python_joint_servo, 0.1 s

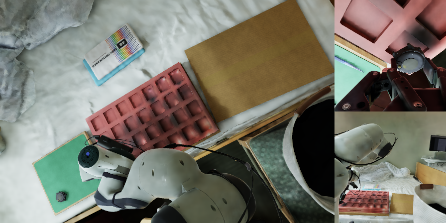R joints -7 57 50 -123 -50 144 -81, 419 -289 97, 11 28 -95, -93 37 1, 46. Camera -6 -457 1137, 20 -8 -98, -98 -2 -20
arm.servo_j([-0.131, 0.997, 0.877, -2.145, -0.873, 2.513, -1.406])
arm.gripper.move(0.046)

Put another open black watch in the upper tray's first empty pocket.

arm.servo_j([-0.112, 1.023, 0.852, -2.119, -0.893, 2.523, -1.403])
arm.gripper.move(0.005)
